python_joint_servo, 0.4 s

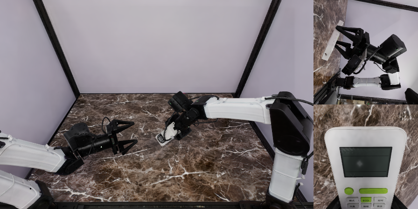R joints 51 108 80 -36 -1 -85, 305 -64 100, 28 35 -90, 68 59 44, 55. L joints -43 79 17 61 24 -100, 219 99 199, 39 -92 0, 17 7 98, 88. Camera -173 2 678, 76 1 -65, 0 -100 0
right.servo_j([0.893, 1.885, 1.396, -0.624, -0.023, -1.476])
right.gripper.move(0.055)
left.servo_j([-0.755, 1.372, 0.298, 1.071, 0.415, -1.741])
left.gripper.move(0.088)

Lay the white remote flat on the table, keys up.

right.servo_j([0.896, 2.180, 1.620, -1.034, 0.009, -1.439])
right.gripper.move(0.042)
left.servo_j([-0.752, 1.374, 0.298, 1.065, 0.421, -1.747])
